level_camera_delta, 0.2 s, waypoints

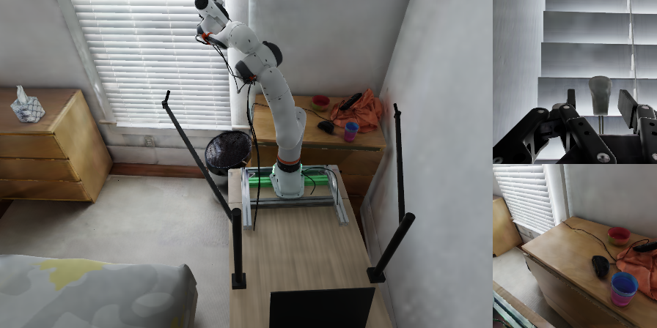R -185 741 1929, 8 54 84, -100 2 8, 49. Camera 1310, 0 71 71, 100 0 0

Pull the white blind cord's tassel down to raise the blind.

R498504502497497501500
